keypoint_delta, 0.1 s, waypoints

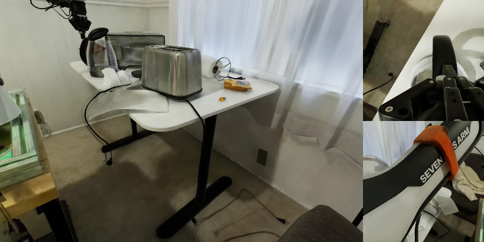R -534 86 1098, 0 100 -8, 36 8 93, 0. Camera 279, 2 47 88, 100 -3 0

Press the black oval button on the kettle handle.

R502504500501500498501500498
